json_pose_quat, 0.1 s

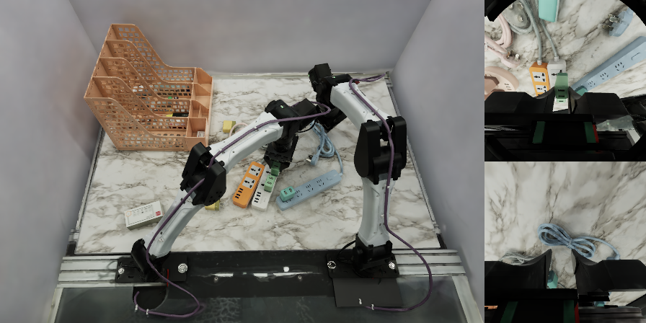R 460 -249 80, 29 -38 -88, -85 -52 -6, 43. L 294 -71 93, 15 -7 -99, -37 -93 1, 27. Camera -180 46 948, 50 -1 -87, -2 -100 0
{"right": {"position": [0.460, -0.249, 0.080], "rotation": [0.095, 0.843, -0.479, 0.225], "gripper": 0.043}, "left": {"position": [0.294, -0.071, 0.093], "rotation": [0.019, 0.979, -0.185, 0.083], "gripper": 0.027}}

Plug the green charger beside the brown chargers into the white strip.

{"left": {"position": [0.293, -0.068, 0.088], "rotation": [0.015, 0.981, -0.176, 0.077], "gripper": 0.000}}
